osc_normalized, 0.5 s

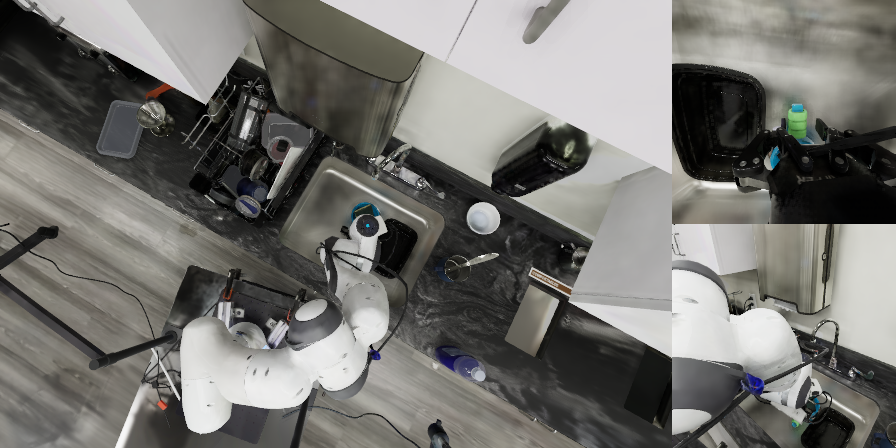R 478 -254 50, 0 4 -100, 9 100 3, 57. Camera 304 -224 1346, 16 5 -99, 31 -95 0

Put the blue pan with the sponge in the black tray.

[0.000, 0.005, -0.012, 0.000, -0.006, 0.001, -0.29]
